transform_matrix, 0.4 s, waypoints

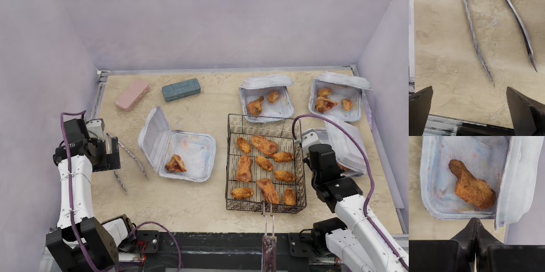R 232 -343 127, 73 -32 -60, 18 -76 62, 0. L 214 393 139, 41 14 -90, 19 -98 -6, 87. Camera -157 3 986, 50 6 -87, 3 -100 -5
right matrix: 0.663 0.178 0.727 0.232 0.561 -0.761 -0.325 -0.343 0.495 0.624 -0.605 0.127; gripper: 0.000
left matrix: 0.892 0.187 0.412 0.214 0.141 -0.980 0.138 0.393 0.429 -0.065 -0.901 0.139; gripper: 0.087

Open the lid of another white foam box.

right matrix: 0.672 0.227 0.705 0.248 0.546 -0.794 -0.265 -0.373 0.500 0.563 -0.658 0.149
left matrix: 0.879 0.363 0.308 0.270 0.345 -0.932 0.112 0.404 0.328 0.008 -0.945 0.109; gripper: 0.088
